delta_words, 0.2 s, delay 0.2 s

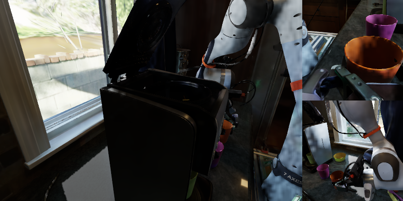R 294 380 569, -27 29 -92, -96 2 29, 72. Camera 446, 0 39 92, 100 0 0

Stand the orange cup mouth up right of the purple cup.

R left 6 down 9 away 11 tipnear 2 cw 1 tipleft 2 close 40
